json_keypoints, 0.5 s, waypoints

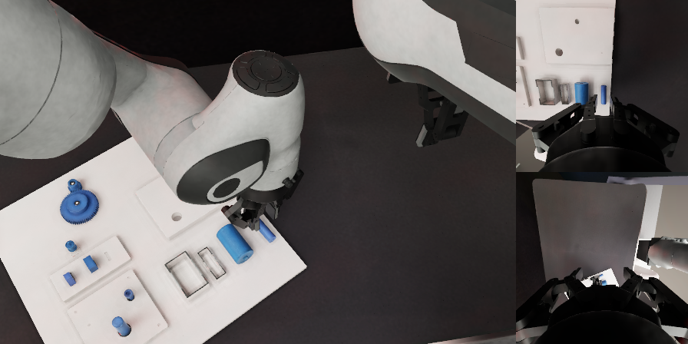R 339 -252 316, 2 -1 -100, -100 -3 -2, 85. L 365 -85 61, 1 0 -100, 43 -90 0, 27. Camera 1 -6 797, 51 -10 -85, -20 -98 0
{"right": {"points": [336.6, -250.8, 435.5, 391.8, -250.6, 316.8, 286.9, -253.7, 314.4]}, "left": {"points": [363.4, -85.2, 180.8, 374.7, -105.9, 60.8, 354.4, -63.3, 60.8]}}

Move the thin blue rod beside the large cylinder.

{"left": {"points": [362.4, -85.0, 152.0, 373.5, -105.7, 31.9, 352.3, -63.4, 32.0]}}
